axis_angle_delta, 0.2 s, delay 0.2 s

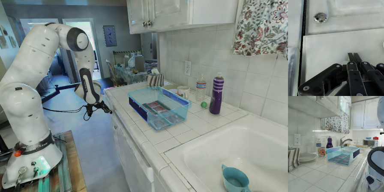R 443 355 -120, 60 3 -80, 11 99 12, 6. Camera 156 -695 438, 47 79 -38, 84 -53 -7

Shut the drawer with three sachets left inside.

position: 2.1 -0.3 0.0; rotation: -0.84 -0.49 0.21 1.2; gripper: 0.6
